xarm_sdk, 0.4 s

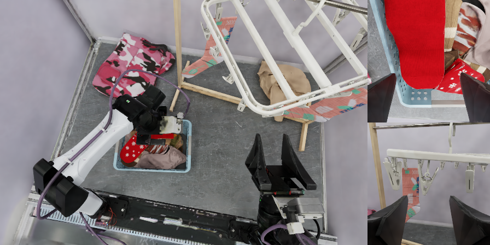R 266 -183 422, 84 15 53, 17 -99 1, 57. L 309 162 121, 2 -19 -98, -99 -14 1, 85. Camera 149 0 858, 28 5 -96, 17 -99 0
right.set_servo_cartesian([266.2, -183.3, 421.8, 0.9, -58.3, -171.1])
right.set_gripper_position(566)
left.set_servo_cartesian([309.4, 161.7, 121.4, 179.7, -10.7, -81.8])
left.set_gripper_position(837)

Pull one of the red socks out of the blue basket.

right.set_gripper_position(572)
left.set_servo_cartesian([311.7, 159.2, 103.2, 178.7, -9.5, -82.0])
left.set_gripper_position(845)
